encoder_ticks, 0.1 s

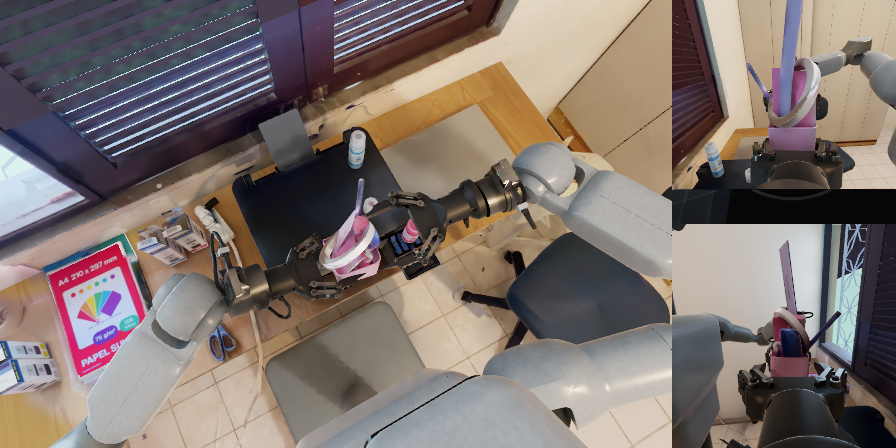R joints -29 -21 -8 121 96 9 -65, 310 -130 465, 9 99 -14, 100 -9 1, 89. L joints -4 -43 23 -122 -69 41 34, 311 -104 426, -8 -95 -31, -100 9 0, 67. Camera 180 6 1140, 27 -14 -95, -47 -88 0
1717,1803,1952,3421,3138,2150,1307,89,2005,1555,2313,662,1263,2510,2439,67

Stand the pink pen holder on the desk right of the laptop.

1710,1816,1965,3432,3131,2140,1327,89,2005,1555,2313,662,1263,2510,2439,26
